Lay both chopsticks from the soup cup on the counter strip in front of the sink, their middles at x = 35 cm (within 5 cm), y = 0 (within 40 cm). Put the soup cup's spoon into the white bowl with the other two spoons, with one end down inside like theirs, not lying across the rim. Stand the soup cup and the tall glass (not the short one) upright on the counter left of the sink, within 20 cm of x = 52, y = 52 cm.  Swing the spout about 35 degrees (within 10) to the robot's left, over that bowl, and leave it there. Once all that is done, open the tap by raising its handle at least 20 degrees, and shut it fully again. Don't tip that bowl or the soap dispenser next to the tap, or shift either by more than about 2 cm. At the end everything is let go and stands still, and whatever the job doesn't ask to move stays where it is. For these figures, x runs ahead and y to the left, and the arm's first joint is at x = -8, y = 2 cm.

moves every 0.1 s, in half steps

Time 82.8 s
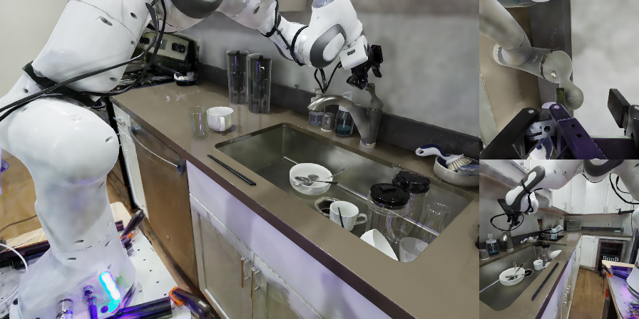C529 R609558486563569537559427535049e472496404

R557494536501502495500
R546500530501504495500
R537506527502504496500
R530510522502504496500
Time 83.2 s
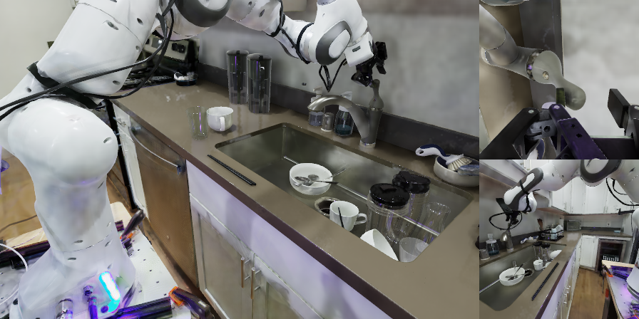C529 R613556488563568537558427535049e475500405

R523510519
R521512515
R519512516
R518510515
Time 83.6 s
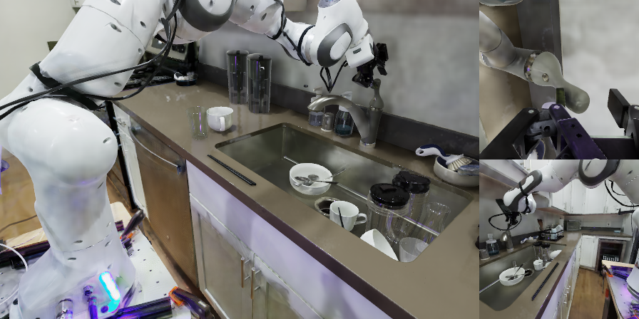C529 R614558489564568537559426534049e476502405

R512502512
R507492508
R503486505
R501484502
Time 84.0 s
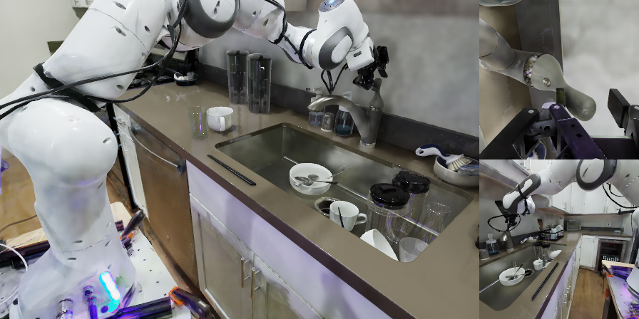C529 R615560490564568536559426534049e477505406

R501484502
R501484502
R500486500
R498488501
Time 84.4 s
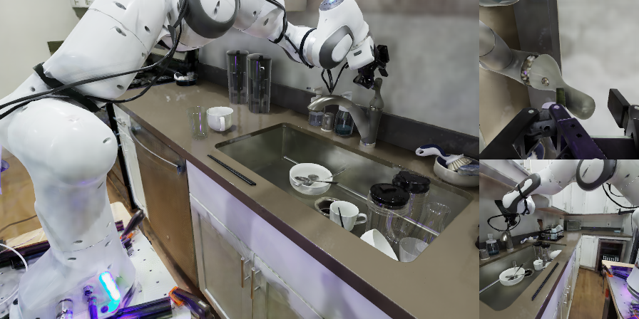C529 R616559491564567536559426533049e477505406

R498490501
R497494499
R496498498
R496502498
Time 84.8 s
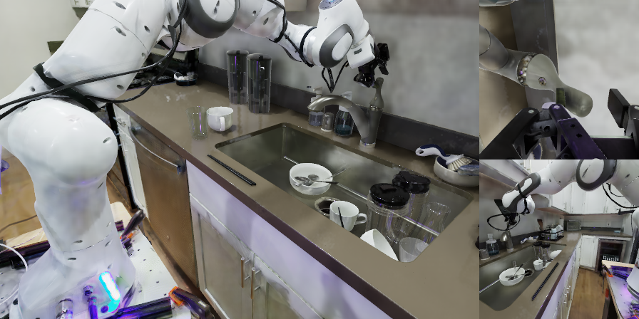C529 R616557491565567537558426533049e477505407

R496502498
R496502498
R496502498
R496502498
R496502498
R496502498
R496502498
R496510498
R495520496
R490528495
R485536490
